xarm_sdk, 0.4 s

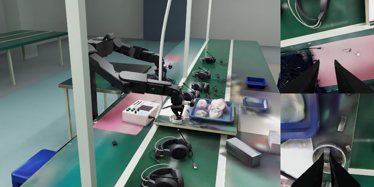R 642 -177 88, 16 9 -98, 1 -100 -9, 14. L 380 353 158, 26 -5 -96, -17 -99 0, 40. Camera 954 -1725 812, -33 88 -34, 94 35 0
right.set_servo_cartesian([641.8, -176.7, 88.3, -174.8, -9.0, 0.0])
right.set_gripper_position(122)
left.set_servo_cartesian([380.0, 353.5, 157.7, 179.9, -15.3, -9.7])
left.set_gripper_position(338)

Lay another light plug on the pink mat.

right.set_servo_cartesian([642.6, -185.0, 127.4, -174.9, -9.6, 0.0])
right.set_gripper_position(76)
left.set_servo_cartesian([380.0, 353.3, 157.6, 179.8, -15.2, -9.7])
left.set_gripper_position(336)
